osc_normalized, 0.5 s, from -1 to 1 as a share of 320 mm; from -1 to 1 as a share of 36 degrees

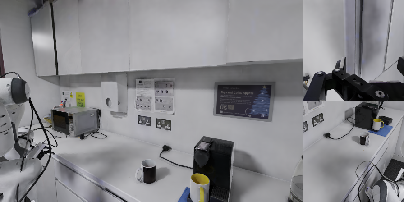R 282 368 18, 71 3 -71, -70 -3 -71, 88. Camera -84 -778 559, 80 59 -12, 59 -81 0

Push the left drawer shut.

done
